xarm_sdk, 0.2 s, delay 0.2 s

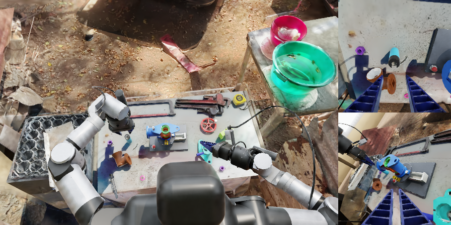R 342 -148 202, 58 75 -33, 41 -61 -67, 12. L 440 236 138, 0 0 -100, 9 -100 0, 43. Camera 18 17 1204, 44 -1 -90, -6 -100 -2
right.set_servo_cartesian([342.2, -147.6, 201.7, -115.8, -41.5, -19.9])
right.set_gripper_position(101)
left.set_servo_cartesian([439.5, 235.8, 138.3, -179.9, -0.1, 5.1])
left.set_gripper_position(351)

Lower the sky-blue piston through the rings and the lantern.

right.set_servo_cartesian([342.2, -147.6, 201.5, -115.7, -41.5, -19.9])
right.set_gripper_position(94)
left.set_servo_cartesian([439.7, 237.0, 131.5, -179.8, -0.1, 5.3])
left.set_gripper_position(364)
